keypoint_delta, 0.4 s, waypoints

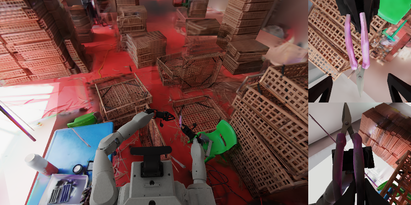R 228 1051 733, -69 -51 52, -2 73 69, 12. L 158 989 771, 98 16 -10, -2 62 79, 75. Camera 1486, -1 72 69, 100 1 0

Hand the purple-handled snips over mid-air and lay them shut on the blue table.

R500500500500509508500491491 L551498492491516502503520511
